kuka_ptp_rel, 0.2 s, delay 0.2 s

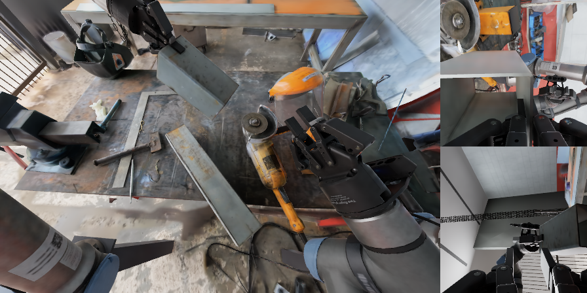R joints 7 -94 -137 79 29 71, 320 -113 434, 81 54 22, 12 22 -97, 30. L joints -90 -114 -57 -140 36 44, 533 151 438, -38 -81 -44, -15 -41 90, 5. Camera 129 8 655, 49 7 -87, 7 -100 -3

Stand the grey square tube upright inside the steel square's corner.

R: PTP_REL {A1 0.09, A2 0.12, A3 0.04, A4 -0.08, A5 -0.06, A6 -0.11}
R: GRIP(30.4)
L: PTP_REL {A1 -0.86, A2 -0.79, A3 -0.56, A4 10.62, A5 10.80, A6 -9.92}
L: GRIP(0.0)
